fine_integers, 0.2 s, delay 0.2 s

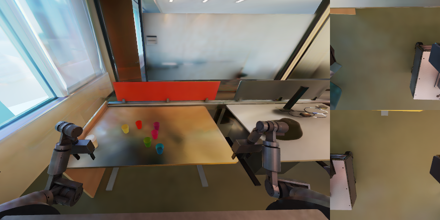R 467 -539 229, 0 -2 -100, 4 -100 2, 96. L 472 540 237, 0 2 -100, 1 -100 -2, 96. Base. Camera 55 0 933, 82 -1 -58, -2 -100 0
46673,-53903,22932,31238,567,-65,9588,47167,53994,23676,-31235,-87,-31,9600,0,0,0

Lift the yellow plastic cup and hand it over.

46671,-53905,22934,31239,567,-67,9587,47166,53993,23654,-31235,-83,-31,9600,1989,-197,0
